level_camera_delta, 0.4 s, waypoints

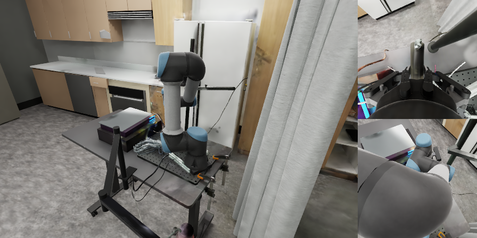R -50 701 1329, 12 98 12, 69 0 -73, 37. Camera 785, 0 44 90, 100 0 0

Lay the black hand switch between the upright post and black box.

R499525514499490499463
